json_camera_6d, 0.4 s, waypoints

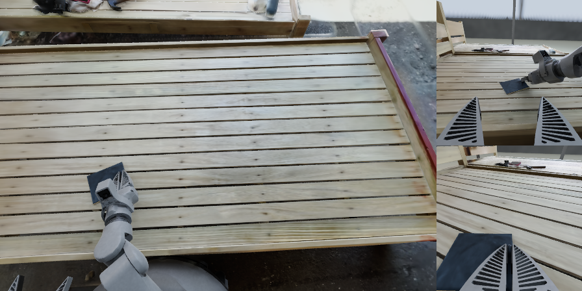R -364 110 773, -34 -45 83, 90 -40 16, 8. L -457 354 535, 2 -74 67, 100 1 -2, 119. Camera 790, 1 -36 -93
{"right": {"position": [-0.364, 0.110, 0.773], "rotation": [-0.263, -0.799, -0.540, 0.902, -0.403, 0.157], "gripper": 0.008}, "left": {"position": [-0.457, 0.354, 0.535], "rotation": [-0.010, -0.670, -0.742, 1.000, 0.011, -0.023], "gripper": 0.119}}

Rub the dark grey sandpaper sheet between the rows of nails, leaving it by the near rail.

{"right": {"position": [-0.298, 0.115, 0.777], "rotation": [-0.246, -0.811, -0.531, 0.914, -0.376, 0.150], "gripper": 0.000}, "left": {"position": [-0.457, 0.354, 0.535], "rotation": [-0.010, -0.670, -0.742, 1.000, 0.011, -0.023], "gripper": 0.119}}
